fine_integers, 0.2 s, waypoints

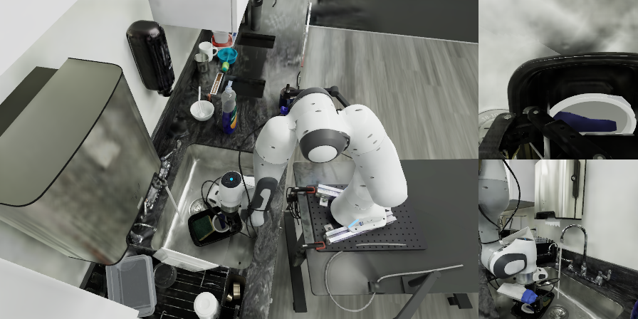R 505 -7 -107, 6 3 -100, -29 96 1, 82. Camera 469 470 1081, -1 -56 -83, -100 2 0
50470,-704,-10692,-4551,30427,271,8229

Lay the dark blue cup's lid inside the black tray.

50261,-648,-10753,-4578,30394,166,8840
